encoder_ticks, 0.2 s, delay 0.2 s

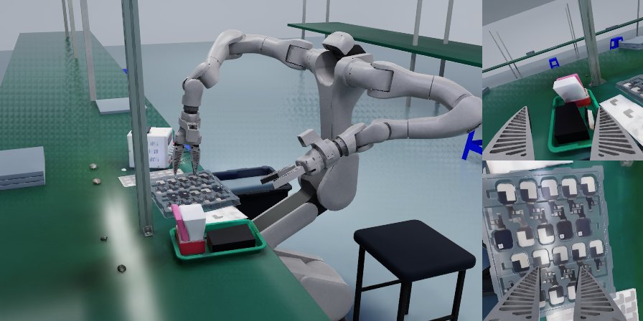R joints 21 -51 -119 -111 37 -57 45, 521 -218 79, 13 0 -99, 99 -9 13, 67. L joints 167 44 -24 -166 -26 19 34, 368 265 197, 94 1 -34, -9 -95 -29, 119. Camera 958 1625 811, -32 -88 -34, -94 34 0
2292,1470,697,781,2465,1400,2558,67,3948,2545,1780,164,1751,2262,2438,119

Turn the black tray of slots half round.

2293,1525,667,880,2422,1507,2653,66,3948,2545,1780,164,1751,2262,2438,119
